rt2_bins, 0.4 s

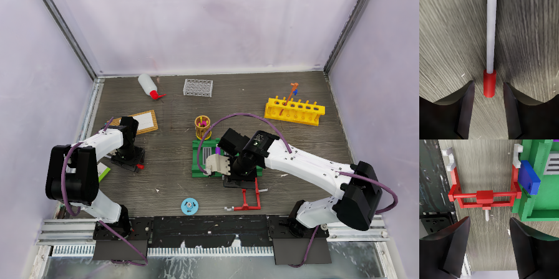R 139 -120 135, 2 22 -98, 100 0 2, 54. L 249 289 20, 7 23 -97, 95 -31 0, 39. Camera -171 -29 950, 50 2 -87, -1 -100 -3

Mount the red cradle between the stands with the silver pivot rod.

0 128 129 126 127 129 129 97 128 129 128 128 128 128 139
